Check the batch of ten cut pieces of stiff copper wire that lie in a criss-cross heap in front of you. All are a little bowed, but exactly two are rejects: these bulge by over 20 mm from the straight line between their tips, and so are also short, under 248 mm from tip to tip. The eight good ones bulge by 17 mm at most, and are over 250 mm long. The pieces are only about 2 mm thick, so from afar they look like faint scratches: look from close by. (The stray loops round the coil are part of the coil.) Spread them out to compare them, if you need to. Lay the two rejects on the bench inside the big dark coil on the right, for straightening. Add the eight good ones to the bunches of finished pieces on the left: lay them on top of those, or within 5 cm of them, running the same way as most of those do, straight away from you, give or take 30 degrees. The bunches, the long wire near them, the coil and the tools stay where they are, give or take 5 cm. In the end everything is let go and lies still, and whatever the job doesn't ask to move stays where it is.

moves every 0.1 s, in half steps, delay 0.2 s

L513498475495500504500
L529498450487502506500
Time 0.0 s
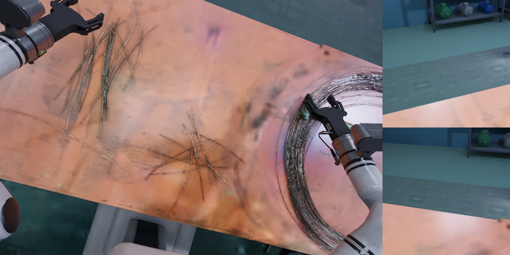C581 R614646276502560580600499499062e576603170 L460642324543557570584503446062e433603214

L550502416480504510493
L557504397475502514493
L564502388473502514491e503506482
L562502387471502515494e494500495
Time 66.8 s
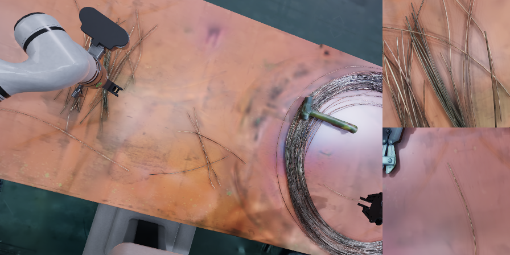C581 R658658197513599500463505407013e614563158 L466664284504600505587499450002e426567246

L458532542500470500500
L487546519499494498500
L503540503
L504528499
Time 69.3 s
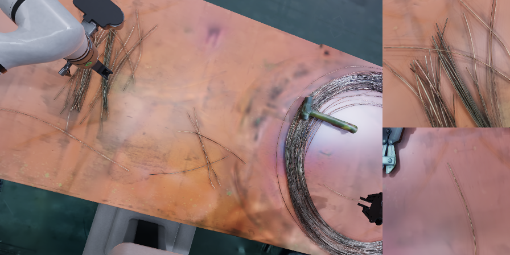C581 R658658197513599500463505407013e614563158 L465659291499600507577506436013e430563248

L561500473503560510500
L561500473503560510500e538512501
L561500473502560508500e540514500
L560502471500558508500
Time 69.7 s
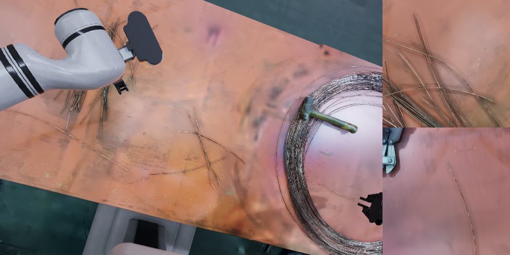C581 R658658197513599500463505407013e614563158 L476659285496599511541511409013e437563249

L560502471500558508500
L563502473502560508500
L563502473502560508500
L565500472502560508500
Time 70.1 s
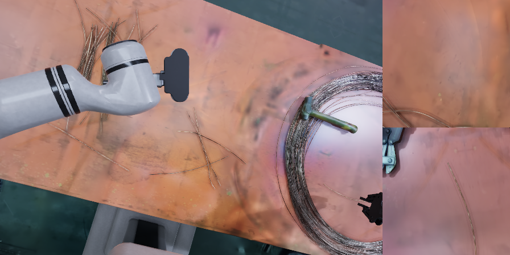C581 R658658197513599500463505407013e614563158 L488660280494599514497514401013e445564250

L565500472502560508500
L565502472502560508500
L563502473502560508500
L563500473502560508500
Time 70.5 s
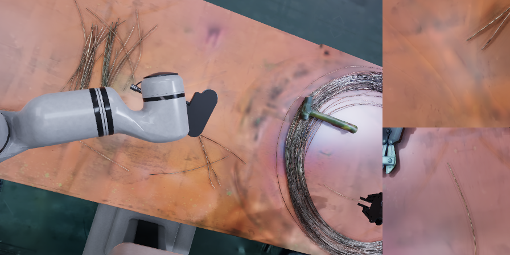C581 R658658197513599500463505407013e614563158 L500660274495598518453513413013e455564249

L563500473502558508500
L562502471502558508500e543508483
L560504471500560508500e542512481
L556508472500558508500
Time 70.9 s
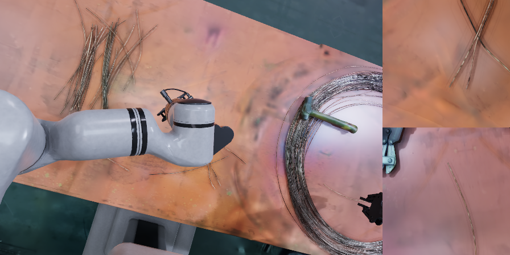C581 R658658197513599500463505407013e614563158 L512660269497598521419510442013e464563247

L559516474502544506500
L561524475501534504500
L552526478501518502500
L540528481
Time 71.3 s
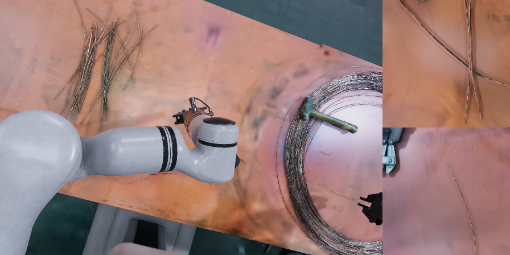C581 R658658197513599500463505407013e614563158 L523662265500597523403505476013e473565242

L523518487
L510506491
L504500499
hold
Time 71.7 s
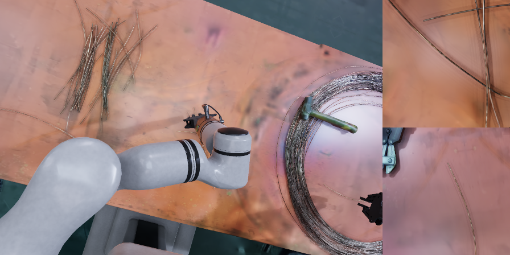C581 R658658197513599500463505407013e614563158 L529667262500597524402505481013e480568237

hold
L504498499
hold
hold
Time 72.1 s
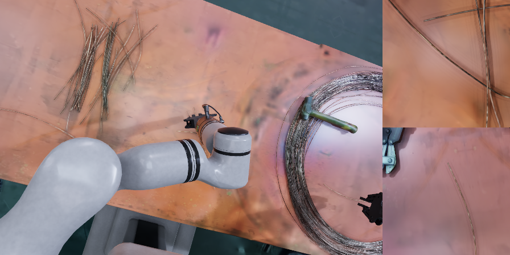C581 R658658197513599500463505407013e614563158 L529667262500597524402505481013e480568237

hold
L503512503
L506524505498500499500
L503528503
L501528502
L500526500
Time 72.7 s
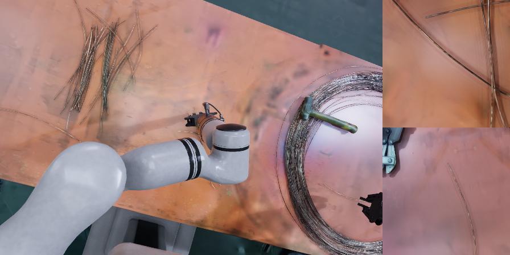C581 R658658197513599500463505407013e614563158 L530669263501597523402505481013e481569235

L499522498
L499516498
L499512498
L499510498
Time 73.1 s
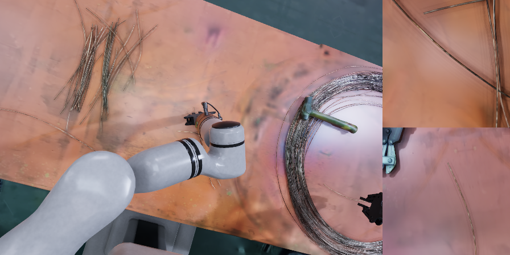C581 R658658197513599500463505407013e614563158 L530674264501597523402505481013e482571233

L499510498
L500510500
L500510500
L500506500e506494498
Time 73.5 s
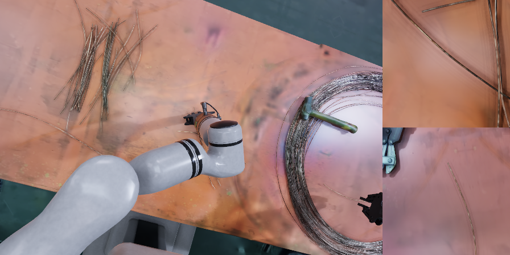C581 R658658197513599500463505407013e614563158 L530676264501597523402505481013e483572232

L499506498e504494501
L502506499499500498489
L489506499501500502488
L494502495
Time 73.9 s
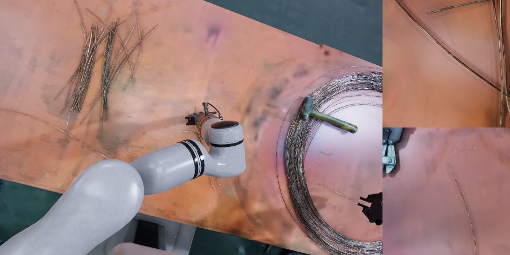C581 R658658197513599500463505407013e614563158 L531676265502597523402506481009e484571231

L496500499
L495502504
L494502502
L496488501
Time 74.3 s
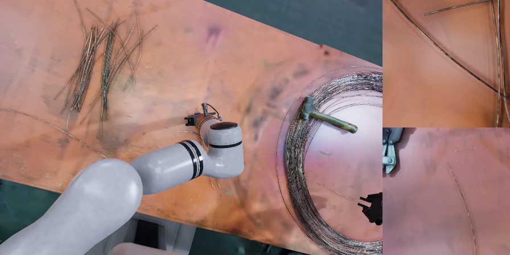C581 R658658197513599500463505407013e614563158 L531676264502597523402506481001e483572232

L496476501
L495454506
L496438507
L497458511
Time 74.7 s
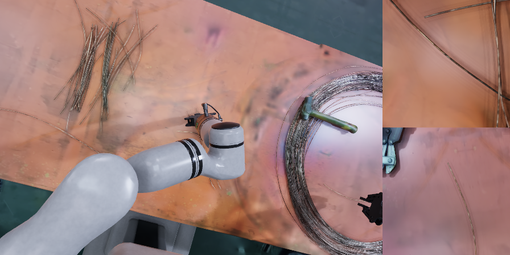C581 R658658197513599500463505407013e614563158 L531673263501598522402506481001e482570234

L497486509
hold
hold
hold
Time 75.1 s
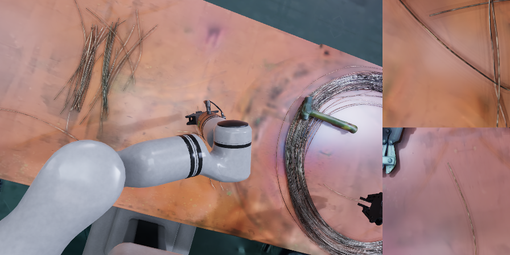C581 R658658197513599500463505407013e614563158 L531666264501597523402506481001e480566238

hold
L476498516500504500500
L455496530500508500500
L420492560502512501500
L401490574504518501500
L388490584504516501500
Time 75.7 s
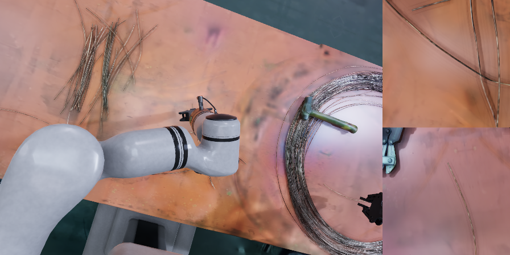C581 R658658197513599500463505407013e614563158 L524666267502597522401505487001e473565242

L388488584504516499500
L386488580504516499500
L384490579504516499500
L386490579504516499500
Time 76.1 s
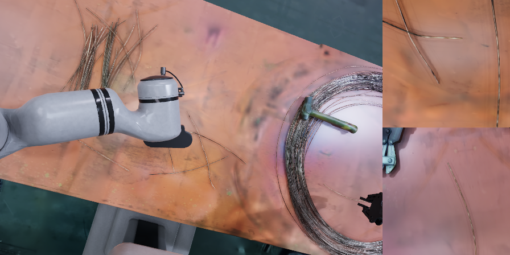C581 R658658197513599500463505407013e614563158 L503664282506597524400505503001e452562249

L386488579504514501500
L388488578504514499500e424502485
L387490574502516499500e434510482
L387504568502516501500
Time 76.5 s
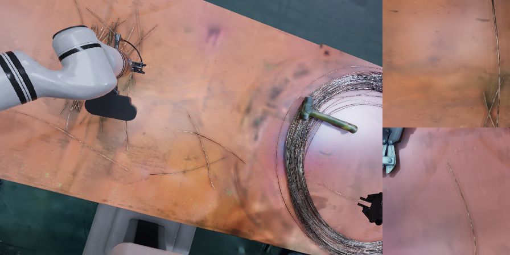C581 R658658197513599500463505407013e614563158 L481662298510596526402505519001e433559250

L396512563502516499500
L434530539501506498500
L471548515
L502544499
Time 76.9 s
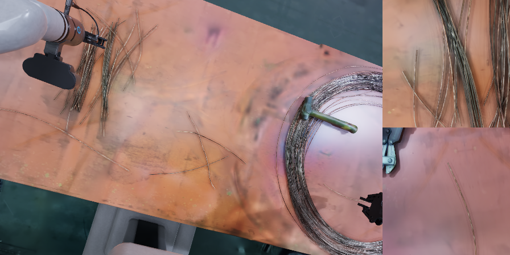C581 R658658197513599500463505407013e614563158 L458662313512596527406503533000e426563247

L503530497
L506514498499502498514
L502506499500500500513
L502502499500498500511
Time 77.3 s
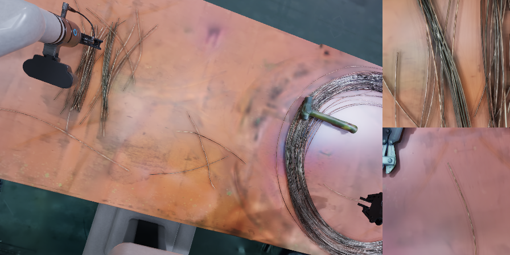C581 R658658197513599500463505407013e614563158 L456669314513596526405504532001e429567246

hold
hold
hold
hold
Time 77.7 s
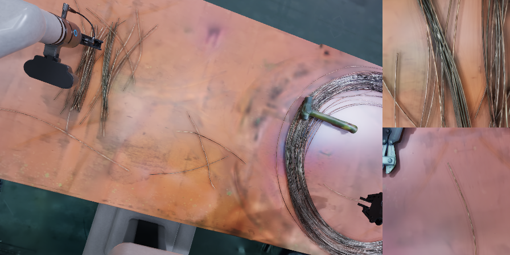C581 R658658197513599500463505407013e614564157 L457670314513596526405504532013e429567246

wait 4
R474500512 L500480500
R448500522501500502500 L500460500
R414504532501500504500 L493434504
R393506534499502504500 L489418505
R381506542 L490430507
R383506542497498505500 L492452507
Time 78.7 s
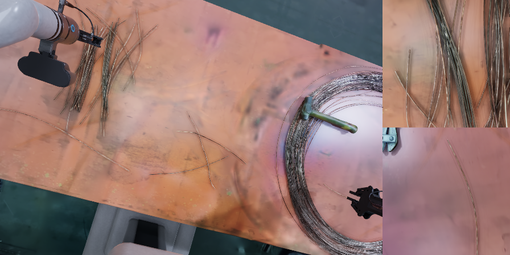C581 R645657203512599501461506408013e614564156 L458661313513596526405505532013e425562247

R381506549 L497476503
R380504553501498504500e479542542 L501490502
R378504552502498506500e473546550
R377506550
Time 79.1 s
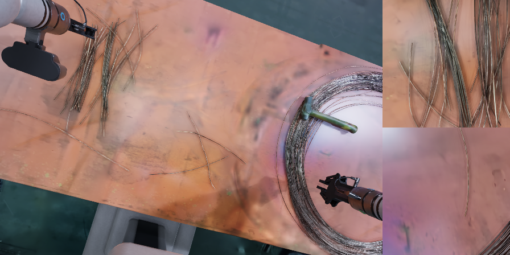C581 R620658212509600500460504408013e612569161 L457653314513596526405504532013e422557247

R378504552499498504500
R376502554500498506500
R376502554
R374502553501498504500
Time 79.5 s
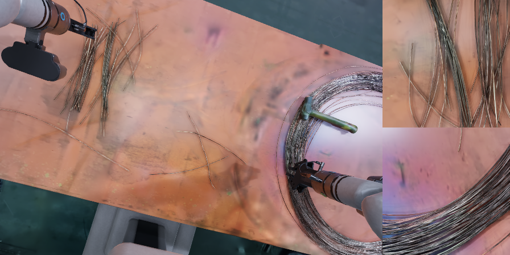C581 R596659222506600500459502409013e606577172 L457652314513596526405504532013e422557247

R373502551502498506500e430534571
R375504550e421532570
R373506549499500504500
R371504550500498506500
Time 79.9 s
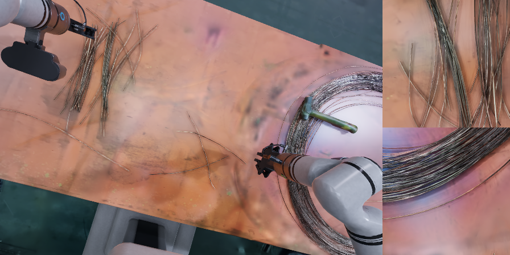C581 R571660233503600501458502409013e594582187 L457652314513596526405504532013e422557247

R390516544
R407528537
R436528524
R457524515
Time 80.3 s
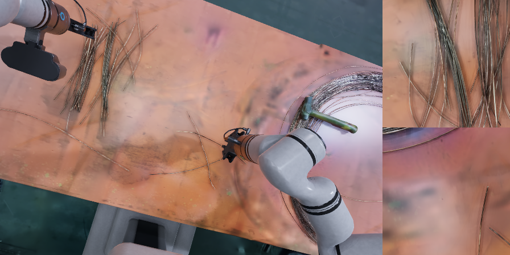C581 R549663242501600500457500410013e579584199 L457652314513596526405504532013e422557247

R481512508
R490502503
hold
hold
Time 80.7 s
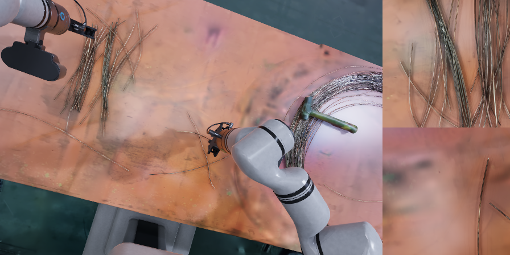C581 R542667245500600500458500409013e572585202 L457652314513596526405504532013e422557247

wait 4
R503514497501502502500
R505528494
R505534490
R500530494
R499524496
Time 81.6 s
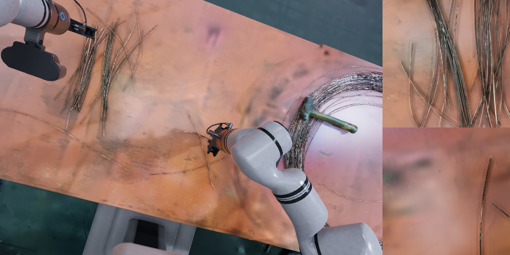C581 R542670245500600501458501409013e572586201 L457652314513596526405504532013e422557247

R499520498e504494505
R501516498e506490506
R503508503
R502506501
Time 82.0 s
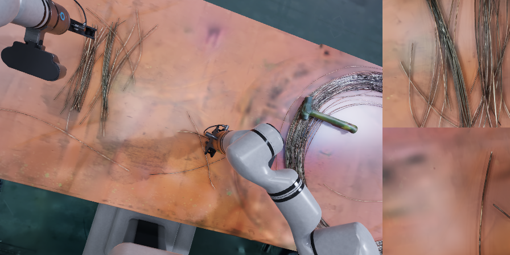C581 R541675244499600500458500409013e572587201 L457652314513596526405504532013e422557247

R500506500
R502508499
R499510498
R499508498
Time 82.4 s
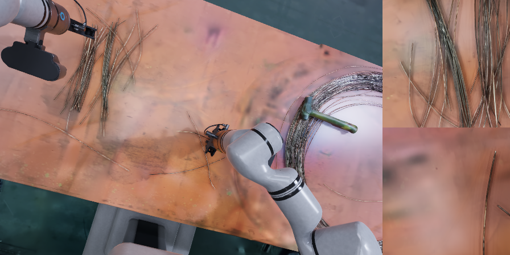C581 R542676245500600501457500410013e572586201 L457652314513596526405504532013e422557247

R499506498e504492505
R499506498498502501489e506492505
R499506498498502501489
R498502494
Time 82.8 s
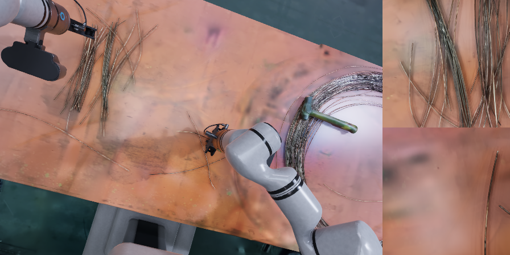C581 R542677245500600501458501409008e572586202 L457652314513596526405504532013e422557247

R498502494
R498502494
R498502494
R498486494
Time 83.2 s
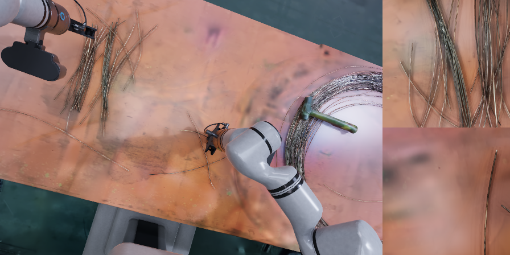C581 R542677245500600501457501410001e572585202 L457652314513596526405504532013e422557247

R498472494
R505444503
R508422506
R506448506
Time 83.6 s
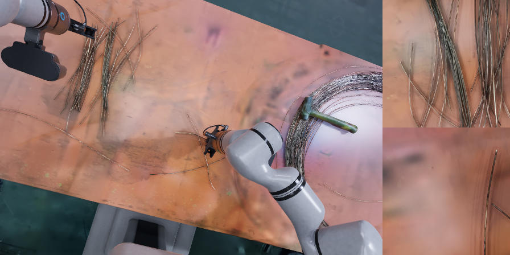C581 R541673243499600499457499410001e573584202 L457652314513596526405504532013e422557247

R508484506
R505498503
R505498503
R505498503
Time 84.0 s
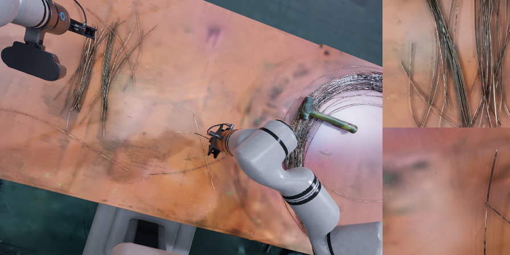C581 R541665244499600500457499410001e575582204 L457652314513596526405504532013e422557247

R505498503
hold
hold
hold
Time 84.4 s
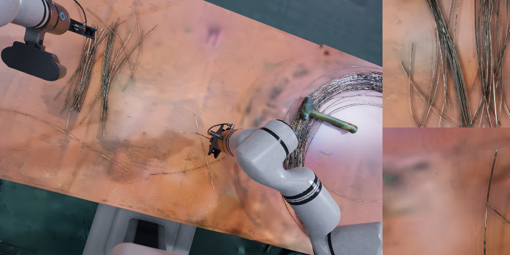C581 R542665244500600500457500410001e575582204 L457652314513596526405504532013e422557247

hold
R501508502
R501516502
R498532501
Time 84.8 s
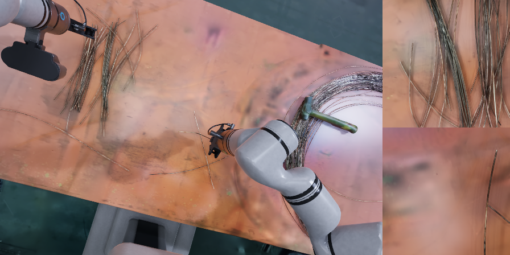C581 R542665244500600500457500410001e575582204 L457652314513596526405504532013e422557247

R498542499
R497540497
R498536499501498502500
R496526499
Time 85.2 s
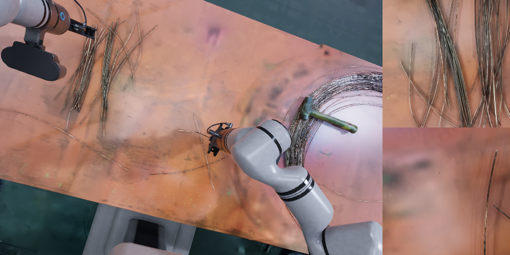C581 R543671245500600500457500410001e574583203 L457652314513596526405504532013e422557247

R497520497
R495510497500500500514
R497506497500500500513
R499502498500500500509
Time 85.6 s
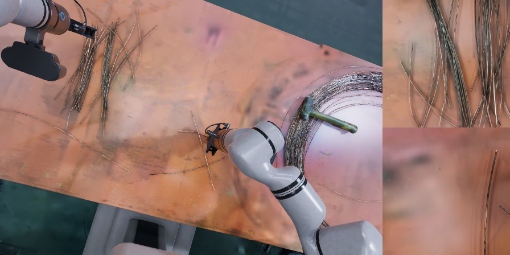C581 R542676245500600501458500409002e573585202 L457652314513596526405504532013e422557247

Re503494503
hold
hold
hold
